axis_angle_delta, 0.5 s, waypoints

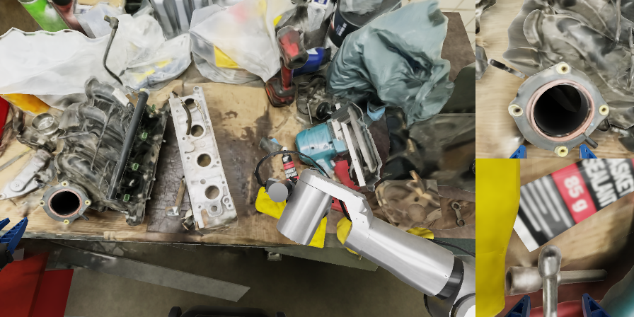R 474 -232 54, 33 -27 -90, 93 -9 36, 31. L 326 391 264, 71 5 -70, 7 -100 0, 30. Camera 291 -34 756, 35 2 -94, 5 -100 0

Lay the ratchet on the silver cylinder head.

right position: 0.2 0.4 -1.2; rotation: -0.50 -0.81 -0.31 0.2; gripper: 3.2
left position: 0.0 0.0 0.0; gripper: 3.0
